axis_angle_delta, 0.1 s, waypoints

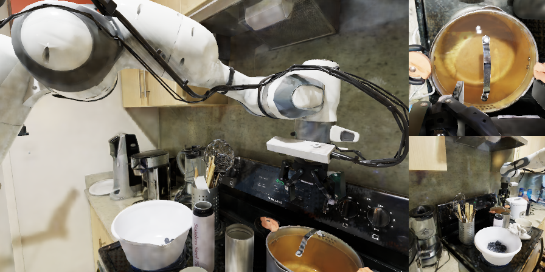R 662 -235 266, 0 0 -100, 5 100 0, 79. Camera 141 -452 509, 64 76 -13, 76 -65 -1

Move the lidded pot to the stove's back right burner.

position: 0.3 -0.2 -0.1; rotation: 0.42 -0.72 0.56 0.6
